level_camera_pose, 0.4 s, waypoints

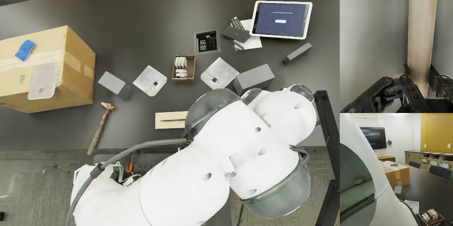R 293 934 212, 0 100 0, -97 0 -23, 30. Camera 954, -19 94 28, 98 20 0
R573734303500600500403500477030

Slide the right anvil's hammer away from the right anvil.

R573734303499600499403499477054
